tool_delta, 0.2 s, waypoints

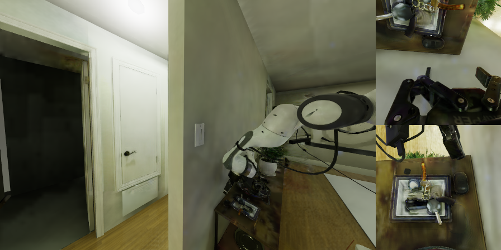R 281 502 717, -27 93 24, -63 2 -78, 88. Camera 643, 0 6 100, 100 -1 0

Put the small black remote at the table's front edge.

R507481533498502501499
